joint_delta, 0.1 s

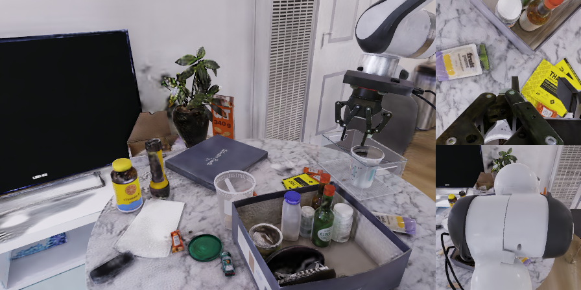R joints -13 11 -9 -123 20 130 39, 526 -160 238, 3 23 -97, 96 26 9, 48. Camera 261 595 596, 65 -61 -45, -70 -72 -3

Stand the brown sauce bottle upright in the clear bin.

R578443533418349597558501
